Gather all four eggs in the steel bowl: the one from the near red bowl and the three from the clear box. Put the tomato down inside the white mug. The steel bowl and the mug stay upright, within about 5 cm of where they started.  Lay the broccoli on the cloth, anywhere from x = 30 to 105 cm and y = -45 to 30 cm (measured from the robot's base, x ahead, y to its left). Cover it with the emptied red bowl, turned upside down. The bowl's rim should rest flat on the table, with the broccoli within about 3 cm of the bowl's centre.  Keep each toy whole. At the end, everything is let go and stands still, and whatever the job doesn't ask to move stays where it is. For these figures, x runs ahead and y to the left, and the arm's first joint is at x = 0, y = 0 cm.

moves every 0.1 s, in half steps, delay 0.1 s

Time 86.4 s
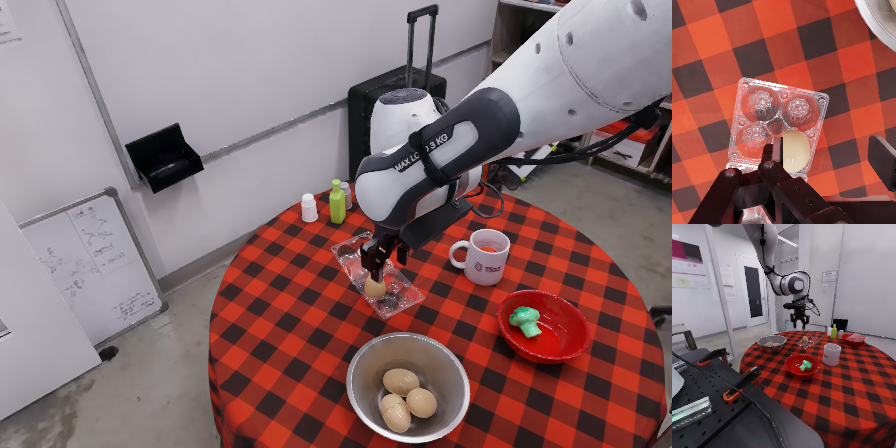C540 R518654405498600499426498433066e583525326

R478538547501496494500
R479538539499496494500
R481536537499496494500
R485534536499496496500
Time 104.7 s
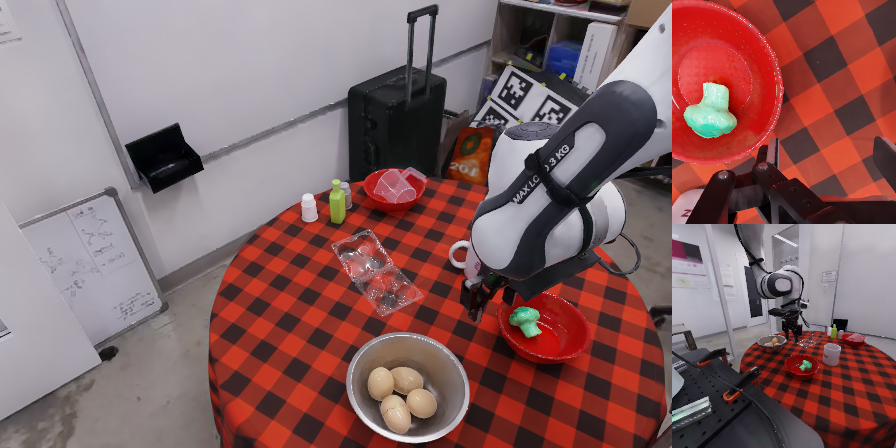C540 R564658382501600499411501455072e597502319

R574512552
R567514549502504502500
R557516545
R546518540
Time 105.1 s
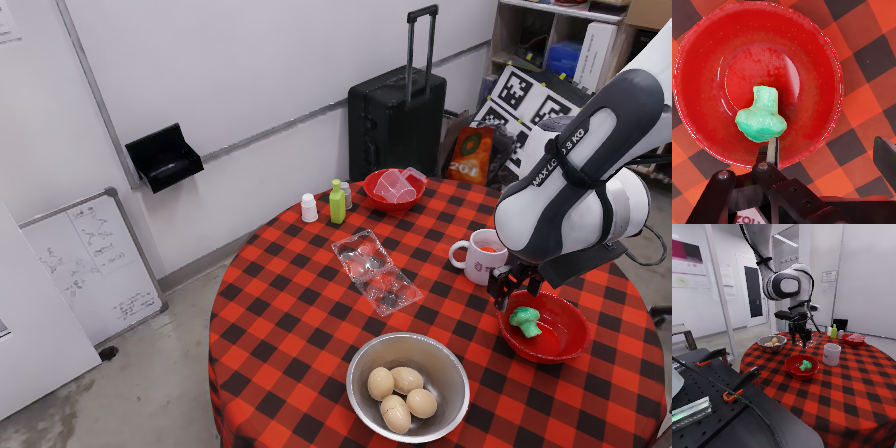C540 R576659388501600499410500456072e601502323

R527518533
R520520530
R518522528
R518524528
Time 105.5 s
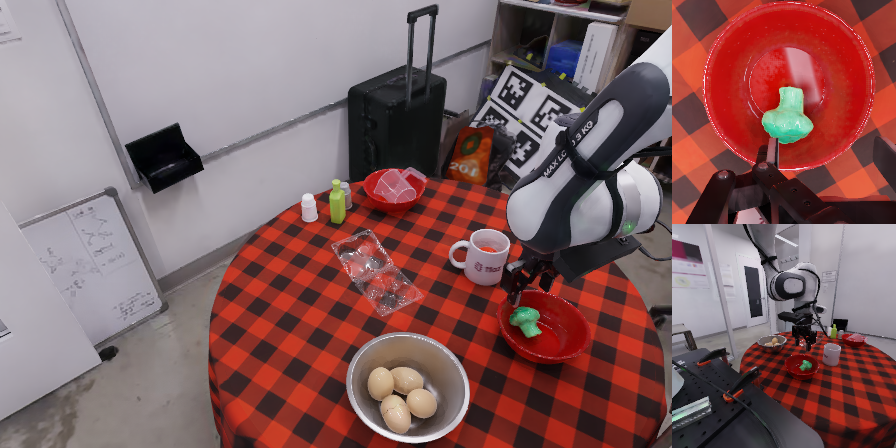C540 R581660390501600498410500457072e603503326

R518524528
R516524528
R514522528
R512522529
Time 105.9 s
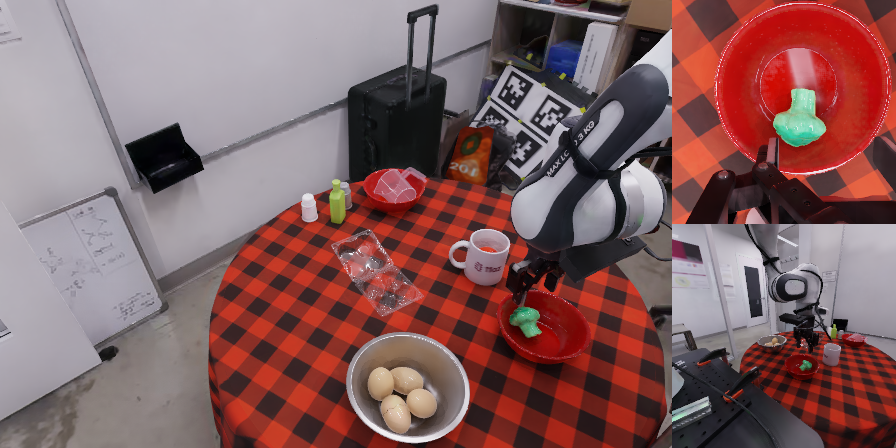C540 R584661392501600498410500457072e604503328

R512522531
R508520527
R502518526
R497516525
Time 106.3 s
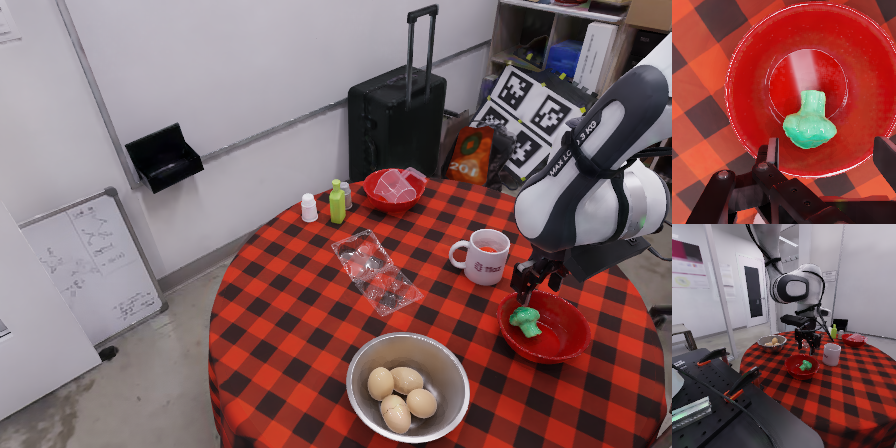C540 R586662392501600498410500457072e604504329

R495516523
R495516523
R495516525
R497514523
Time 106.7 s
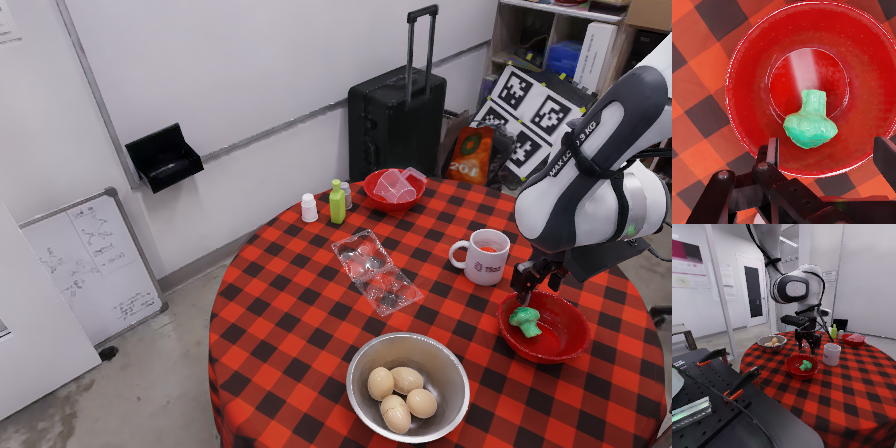C540 R586663393500600499410500457072e604505329

R498512518
R498508512
R497502505
hold
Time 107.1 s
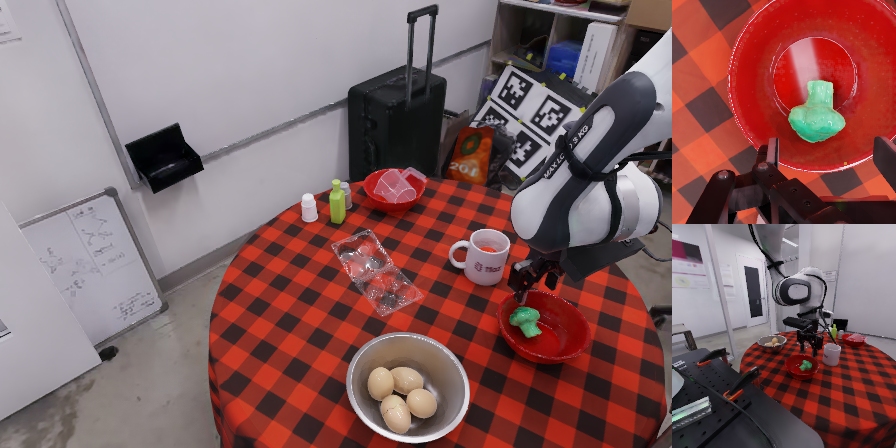C540 R586664396501600500410500457072e603506331

R498496498
R499496496
R501496496
R501496496
R501496496
R501496496
R501496496
R501496496
R501496496
R501496496
R501496496
R501496496
R501496496
R502496498
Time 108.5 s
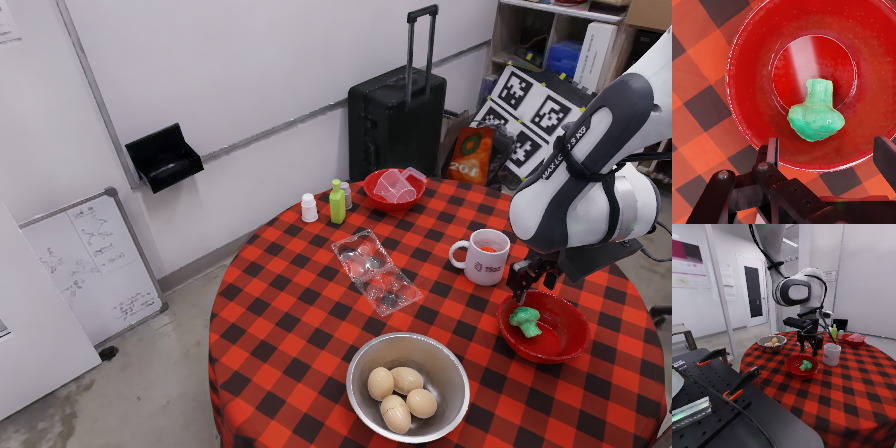C540 R585665395500600500410500457072e603506331

R500496498
hold
hold
hold
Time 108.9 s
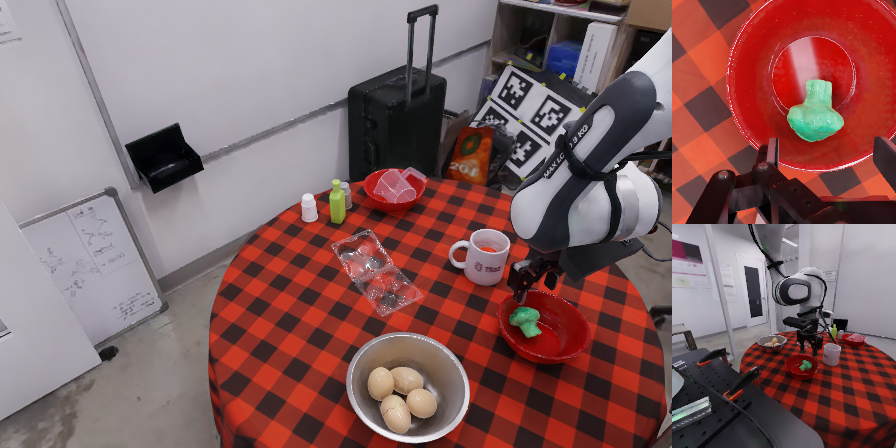C540 R585664395500600500410500457072e603506331

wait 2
R500520502
R503540504
R503560504
R503578508
R503584510
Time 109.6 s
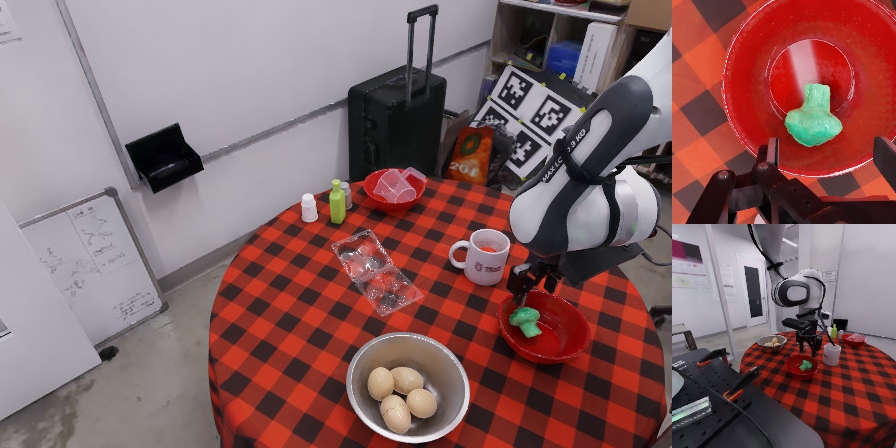C540 R586667394500600500410500457072e603508332

R502582516
R499572520
R495562521
R496550517
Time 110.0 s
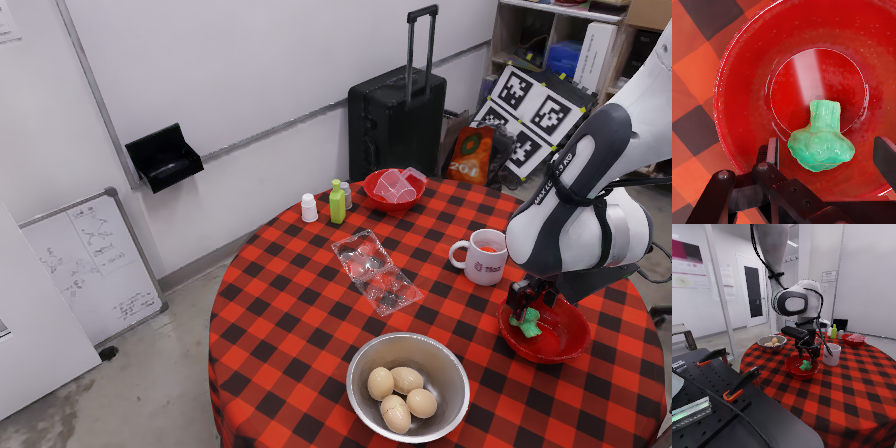C540 R587675393501600500410501457072e601513336

R498542512
R498534512
R498528512
R496524515
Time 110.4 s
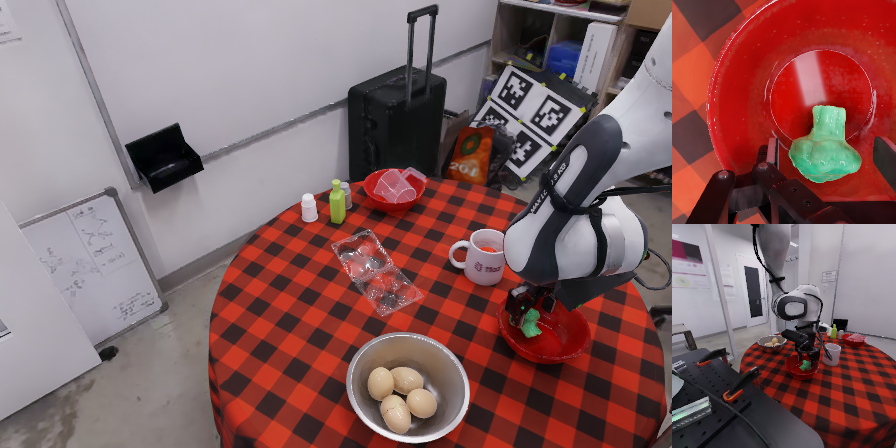C540 R587678393501600500410501457072e601516338

R496522515
R496522515
R496522515
R498520512500500502460
R499516510500502502460
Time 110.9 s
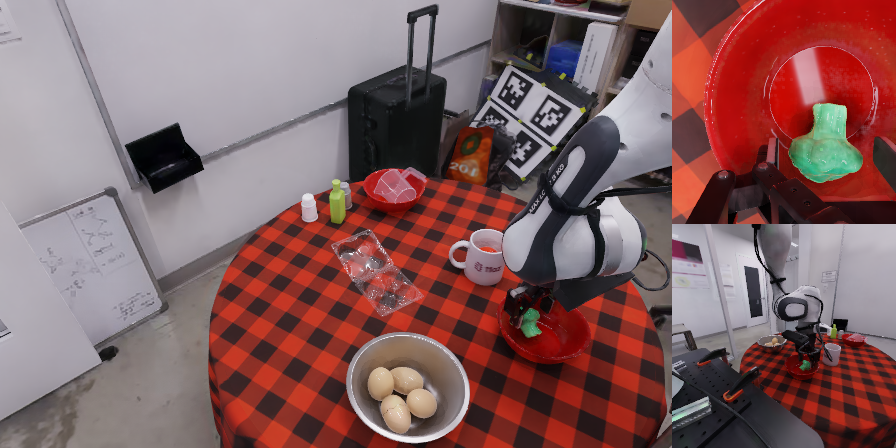C540 R586679394500600500410500457068e601517339

R499510504500500500460
R498504502500500500460
R498502498500500500460
R500502498498500500460
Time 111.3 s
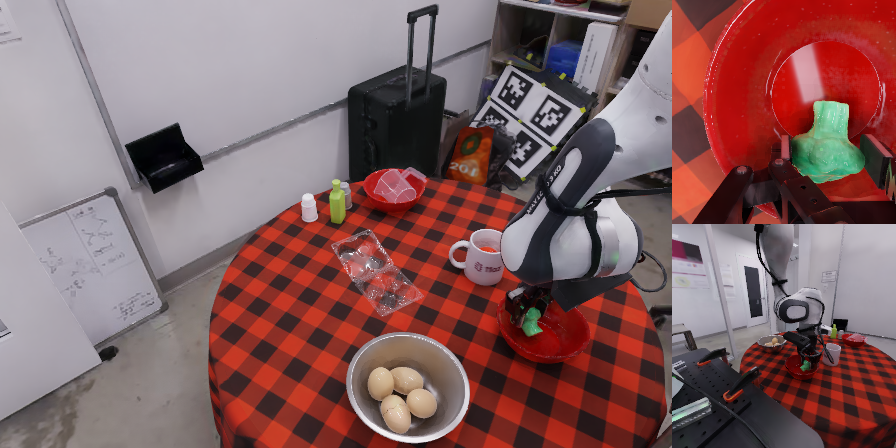C540 R586680395500600500410500457055e601518340

R500502498498500500460
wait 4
R501494496
R501486494
R503476492
R503464490
R505448489
R504432487
R506416485
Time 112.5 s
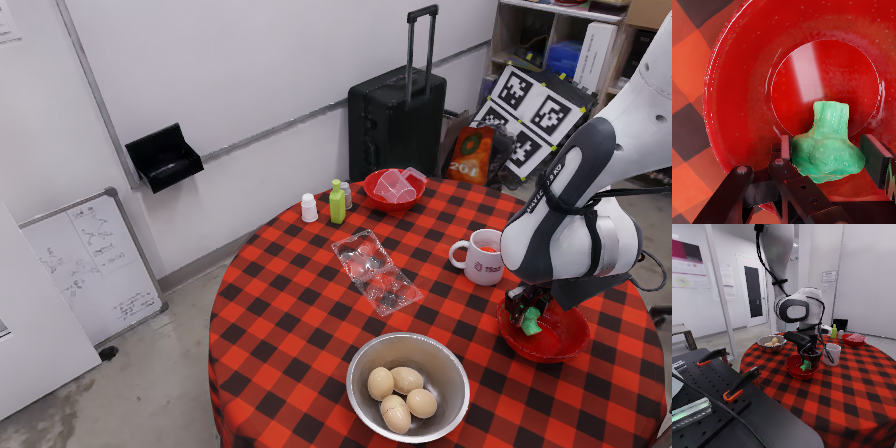C540 R586679396499600500410500457055e602517339

R509406481
R511404476
R513404474
R514424472
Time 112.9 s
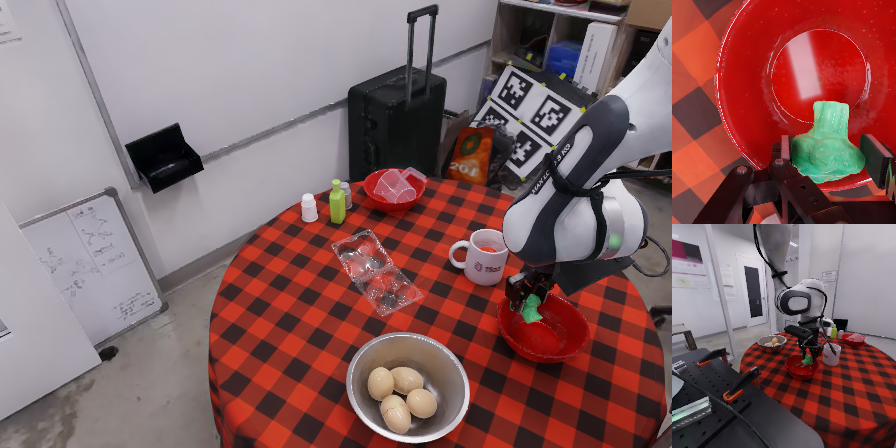C540 R585671397498600501410499457055e603512336

R514442472
R514460470
R514470472
R515472474
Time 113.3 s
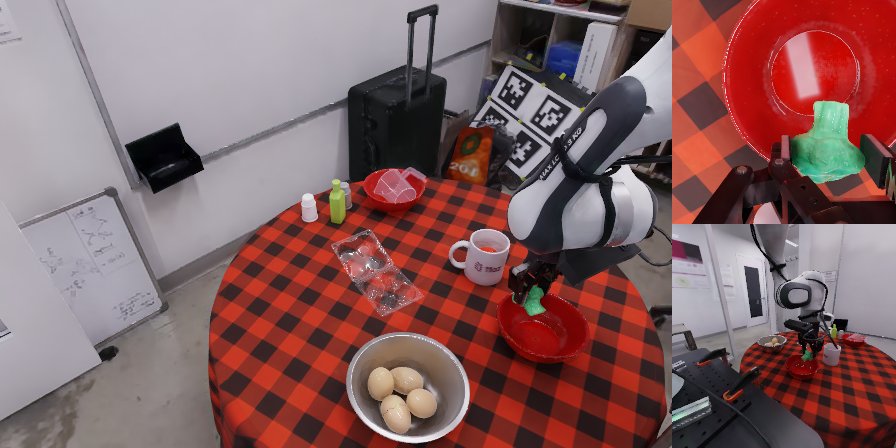C540 R585667396498600500410498456055e604508333

R513472476
R509472481
R504476487
R501482494
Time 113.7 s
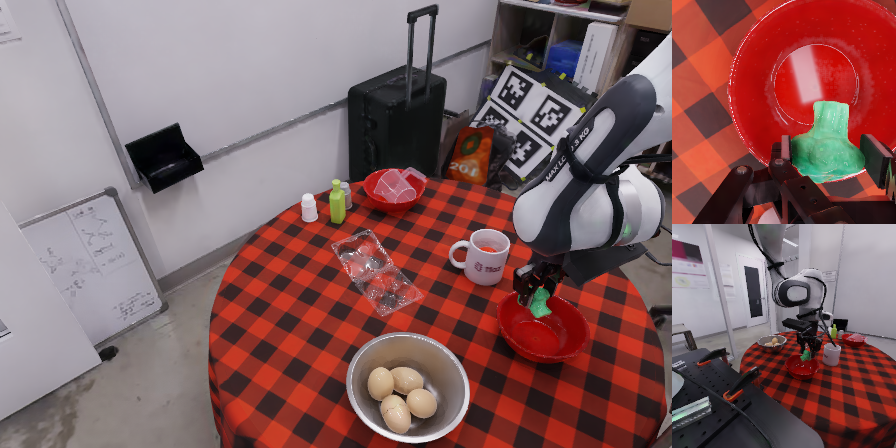C540 R587664394500600499410500457055e604506331

R502492498
hold
R501506504
R499508504
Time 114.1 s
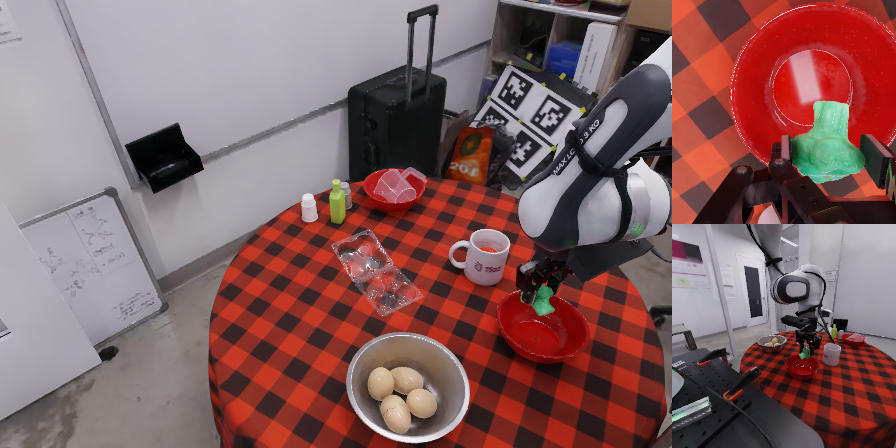C540 R587662393500600499410499457055e605504330

R499508504
R499508504
R499508504
R499508504
R499508504
R499506506
R497506506
R497504506
R497502506
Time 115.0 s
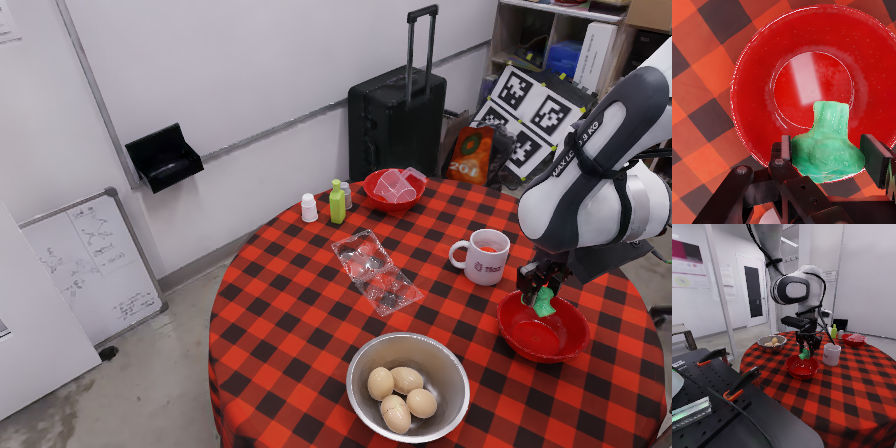C540 R587663393500600499410499457055e605504330

R497500505
hold
hold
hold
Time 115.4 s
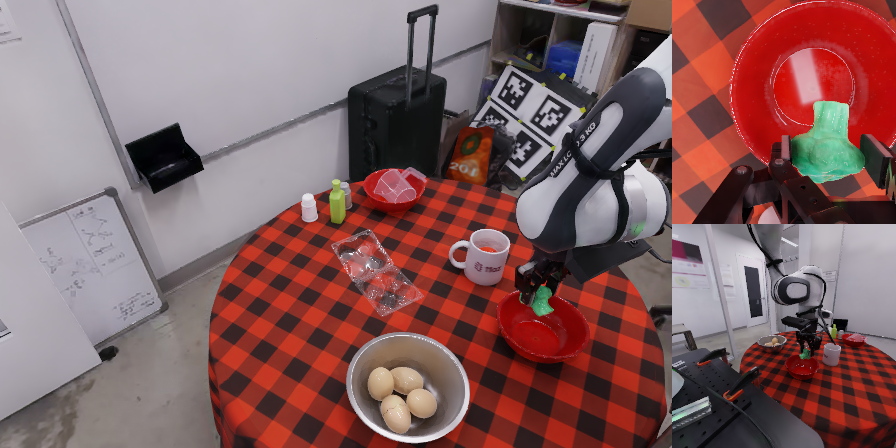C540 R587663393500600499410500457055e605505331

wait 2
R526498513502504500490
R554496525502506500490
R578494538502508500490
R595492546500510500490
R600490549500508500490
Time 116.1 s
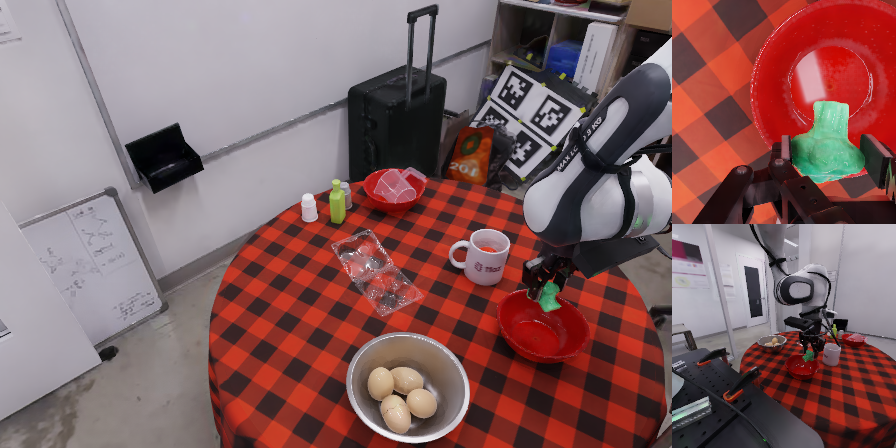C540 R595663398500600499408500462055e608505333

R572490537
R567490533500504502490
R565492532498504502490
R576494536498506500490
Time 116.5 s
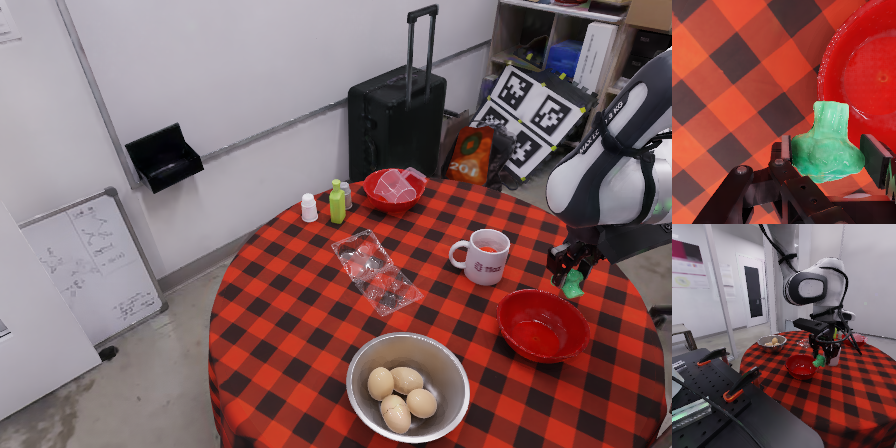C540 R607662404500600501406501466055e613505336

R562494528
R549524522
R534552515496500503490
R524568511
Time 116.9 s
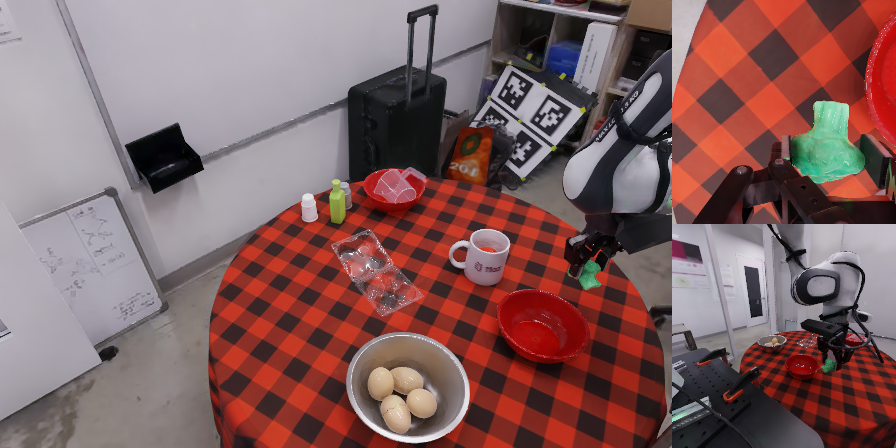C540 R616663408501600501405501469055e616507340

R514576510
R506570511
R499560510
R495548511
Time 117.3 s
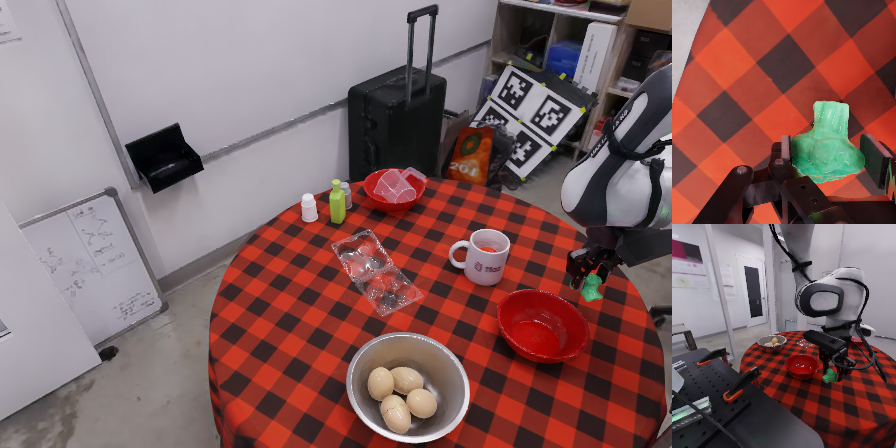C540 R618673408501600498405500469055e617513345

R495534509
R497526510
R497520508
R499520508
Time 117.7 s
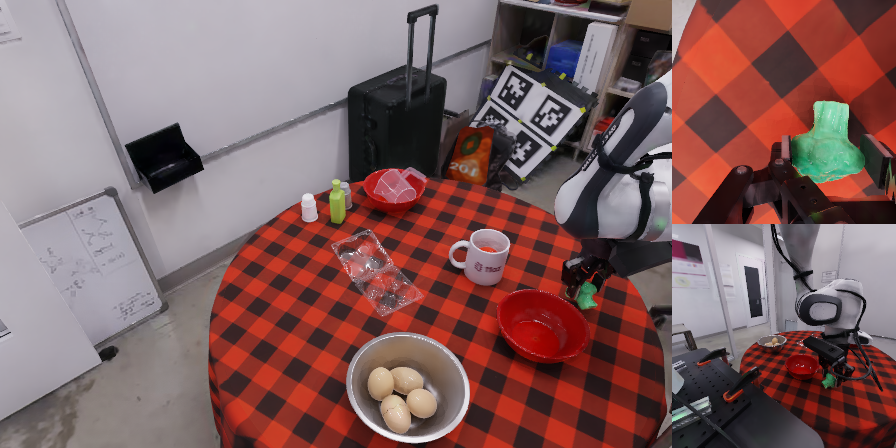C540 R618678408501600498405500469055e616517348

R499520506
R499522506
R501518506
R501512506
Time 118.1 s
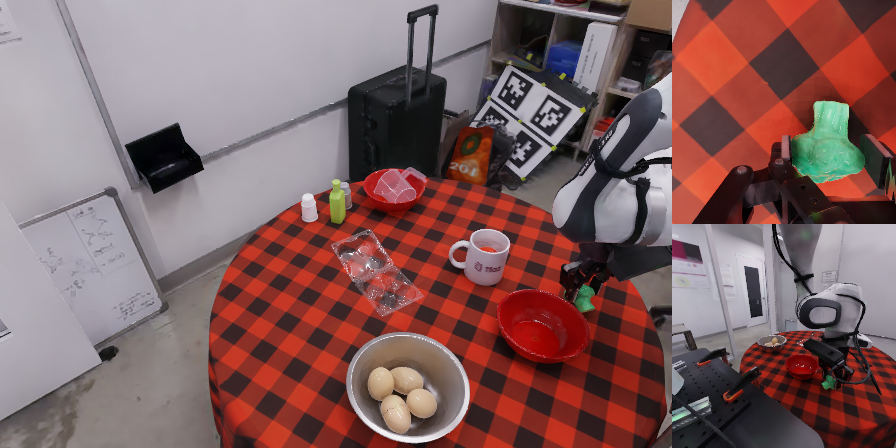C540 R618681408501600498405500469055e616519349

R501508506
R499504506502500502518
R499504506502500502518
R501504504502500502518
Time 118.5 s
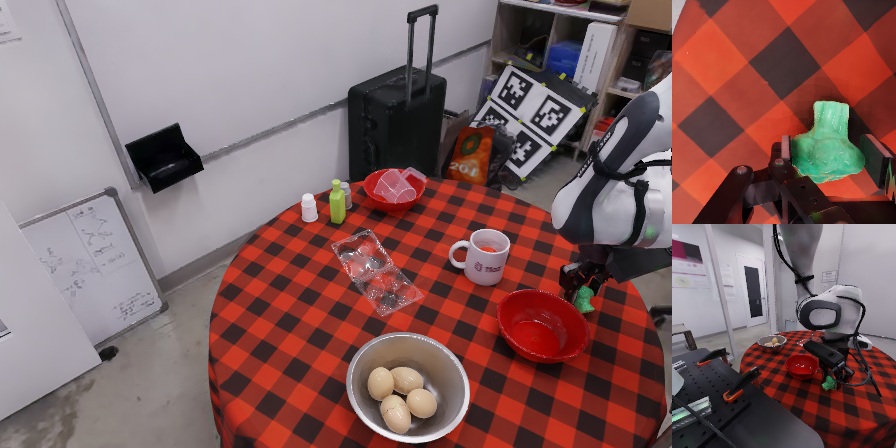C540 R618681409500600499405500469056e616520350

R500504502502498502517
R500502500500498500508
hold
hold
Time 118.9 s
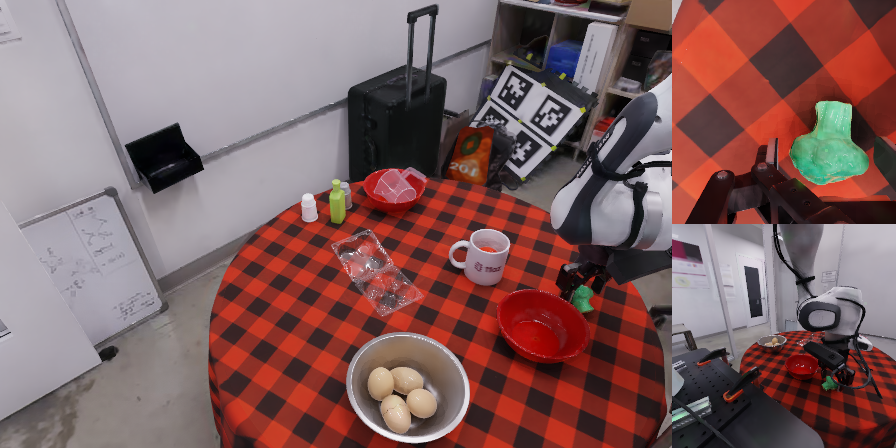C540 R618682409500600500405500469073e616520350

hold
hold
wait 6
R502498498
R504498497
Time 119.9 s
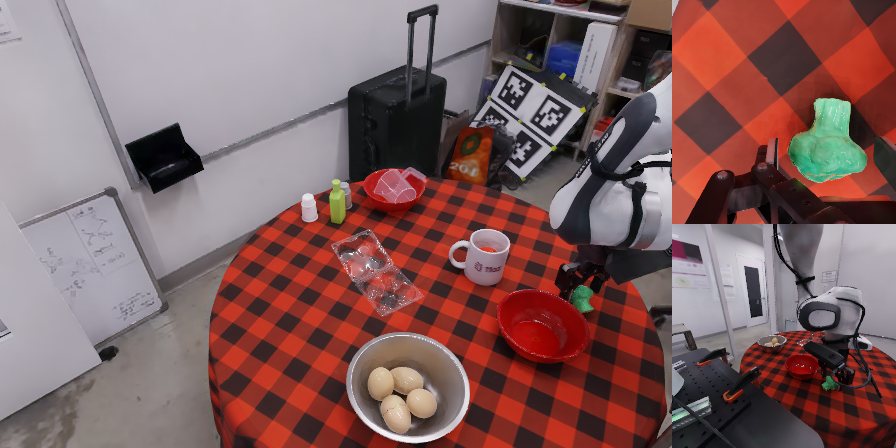C540 R617682409500600500405500468073e616520350

R504498497
hold
hold
hold
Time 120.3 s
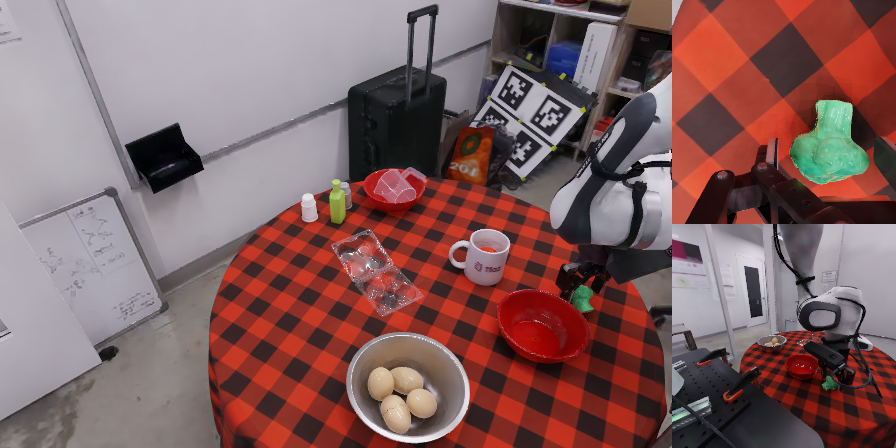C540 R618682409500600499405500468073e616520350

hold
R499490496
R501482494
R501470492
R501462490
R500450488
R502442484
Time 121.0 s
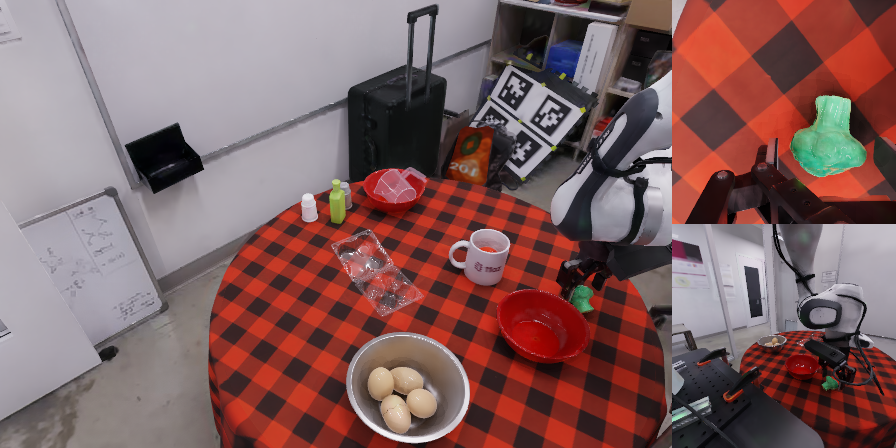C540 R618679409500600499405500468073e616518348

R504430481
R503420477
R480414468501506496500
R456414460503510490500
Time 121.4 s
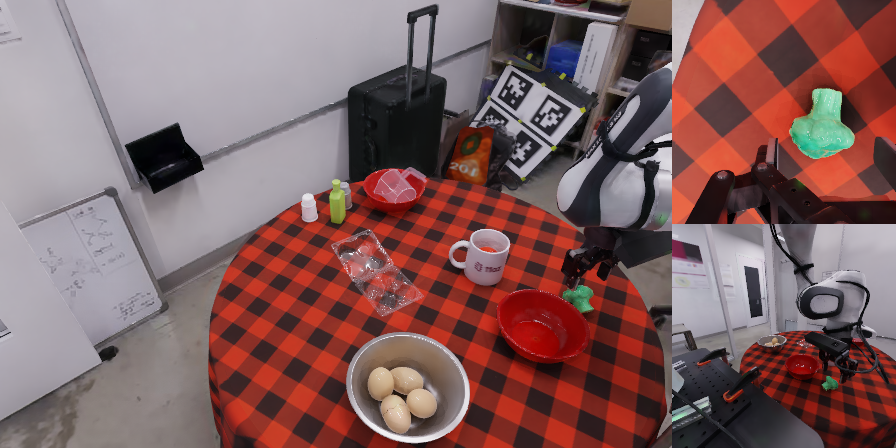C540 R618670409501600500405501468073e614511343

R429432451504512485500
R414452445504512481500
R412470443505514481500
R420482448505514479500
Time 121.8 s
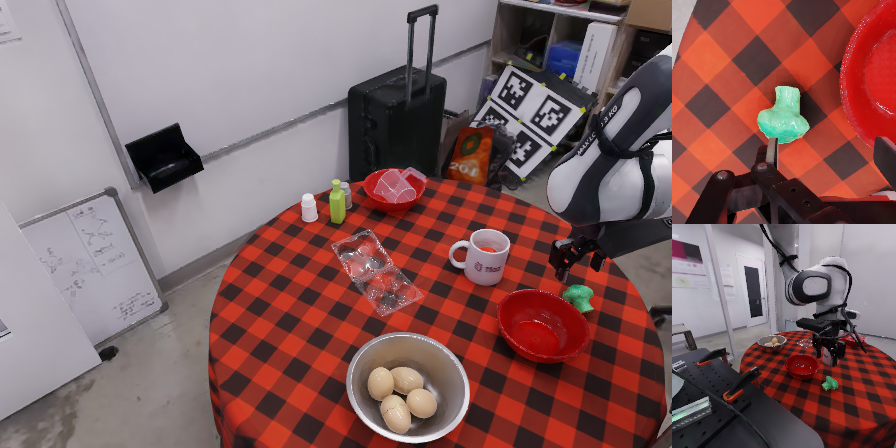C540 R605661403509600501404509473073e605506331

R425486454507514479500
R430490461507514477500
R431494467507514477460
R429500469507514477460
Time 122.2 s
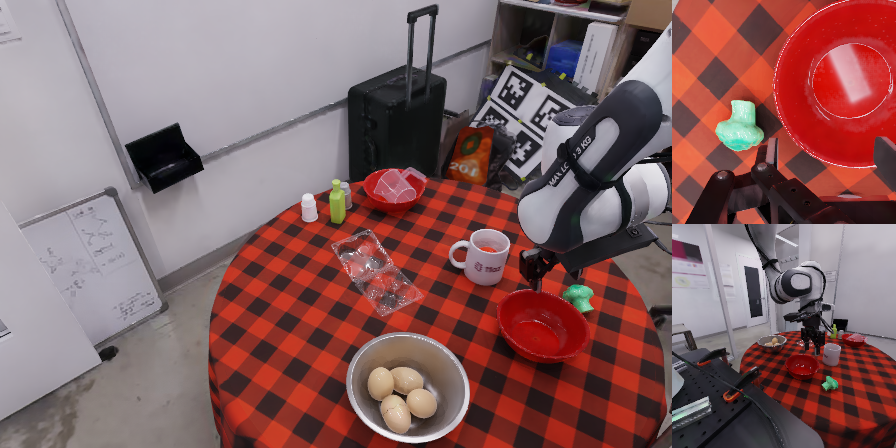C540 R592658394519598502404518479069e595505320

R428502476507514477463
R425512482507512481474
R430518487508510483484
R438522492506508485494
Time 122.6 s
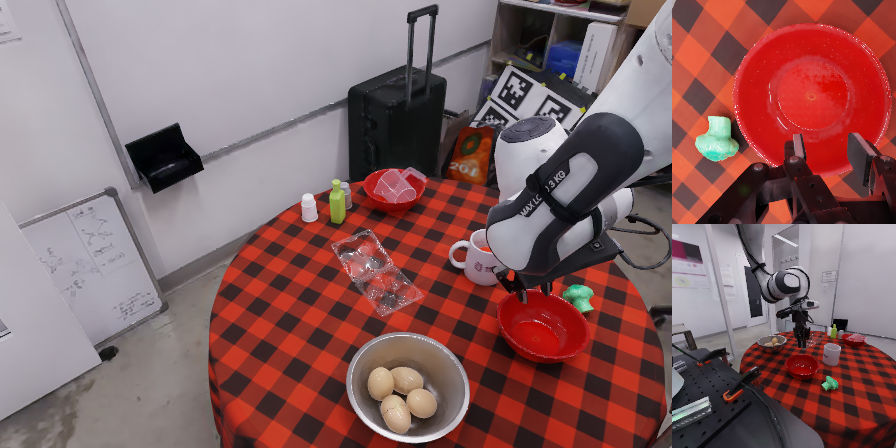C540 R579657388527596502405527485032e587508311

R451524499506506487500
R471520506505504491500
R477520507505502493500
R481520507503502495500
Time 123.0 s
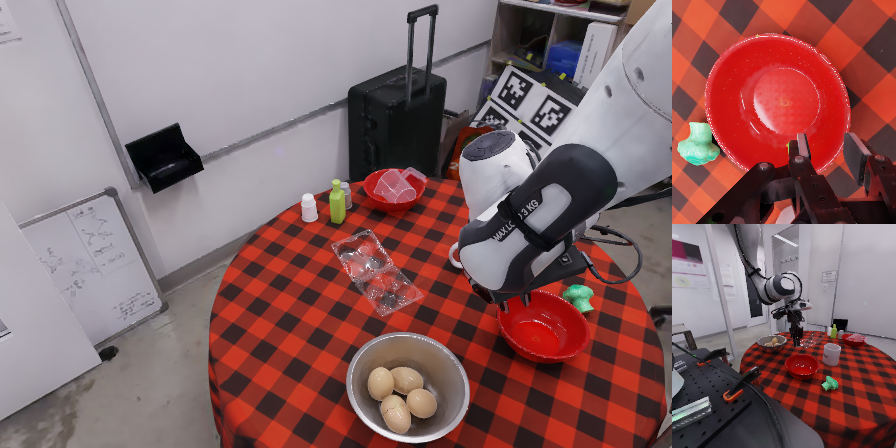C540 R573659385530595503406531487032e582511307

R480520505
R478520503
R478520501
R476522499
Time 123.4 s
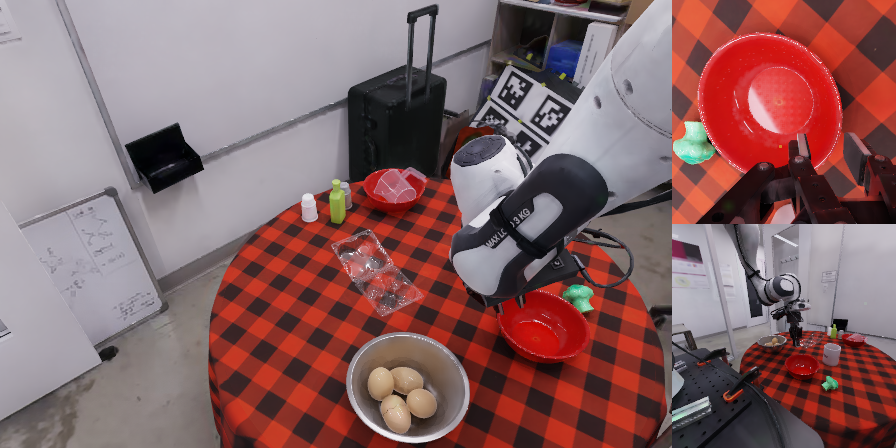C540 R571660385531595504406531487032e581512307

R475522497
R475524497
R482522498
R486520500
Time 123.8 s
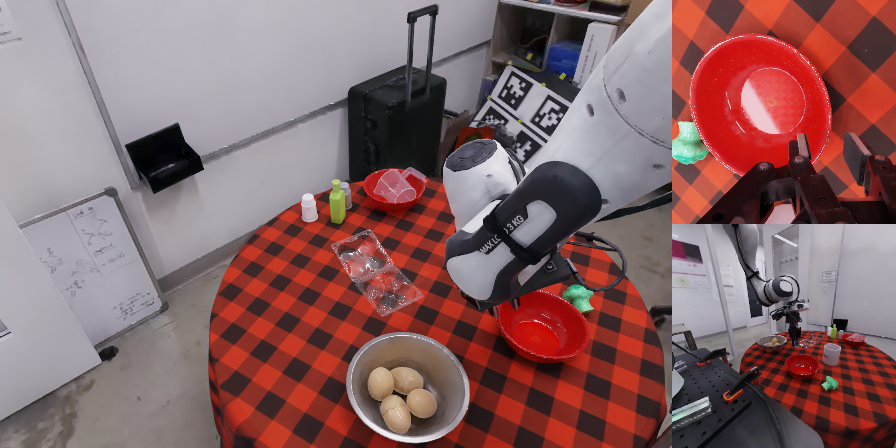C540 R568661385532595504406532487032e580513306

R490518501
R490516503
R490516503
R492514503
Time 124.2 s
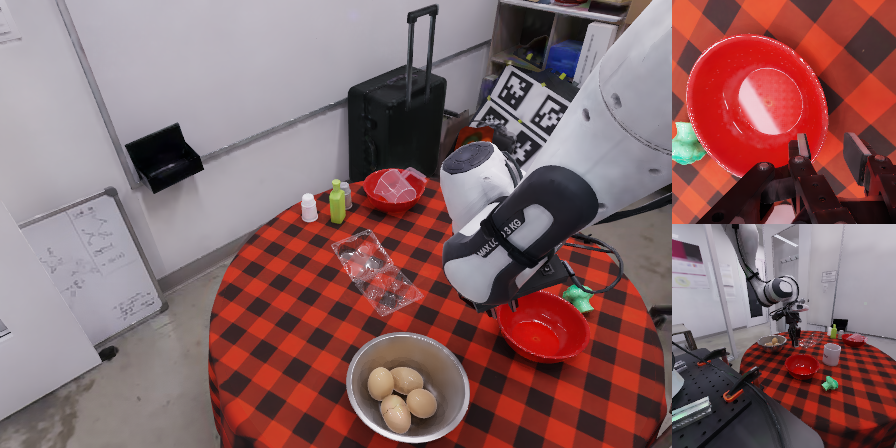C540 R568661385532595504406532487032e580514306

R496512503
R498508502
R501502504
hold
